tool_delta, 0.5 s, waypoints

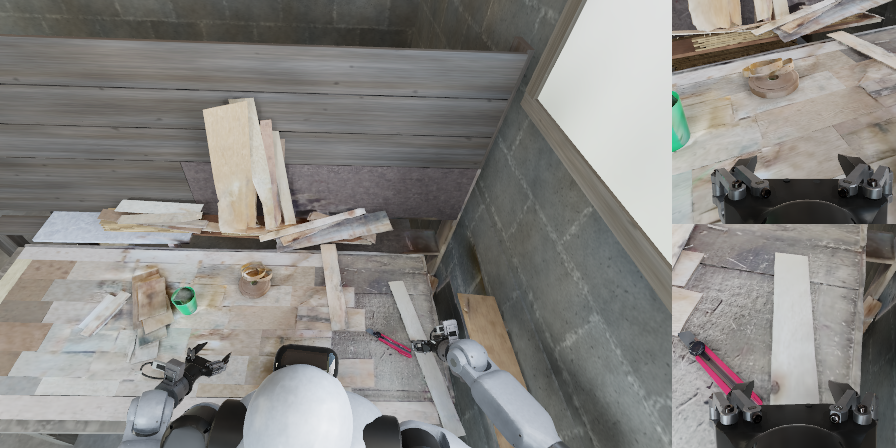R 341 1141 489, -12 84 53, 98 0 22, 84. L -347 1106 434, 26 59 77, 94 2 -34, 90. Camera 1199, 2 74 67, 100 -3 0

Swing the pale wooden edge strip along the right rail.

R485506550500497500499
